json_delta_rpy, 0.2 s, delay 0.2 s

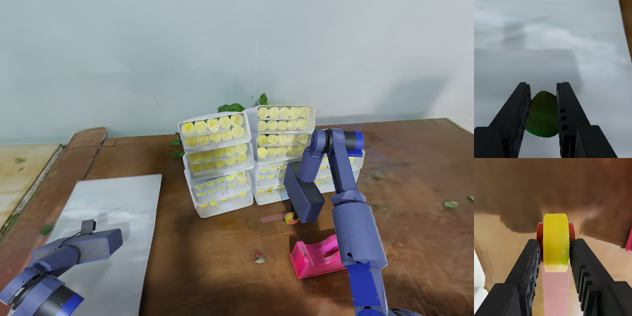R 727 -185 79, 0 0 -100, -98 -19 0, 19. L 642 368 90, 68 15 -72, 21 -98 0, 15. Base. Camera 325 -1 674, 74 -1 -67, 0 -100 1

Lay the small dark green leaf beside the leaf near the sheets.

{"right": {"position": {"x": 0.1, "y": 0.0, "z": -7.0}, "rotation": {"roll": -0.1, "pitch": 0.0, "yaw": 0.1}, "grip": 0.00}, "left": {"position": {"x": -6.0, "y": 49.1, "z": -4.4}, "rotation": {"roll": -0.3, "pitch": 0.0, "yaw": 1.6}, "grip": 0.15}}
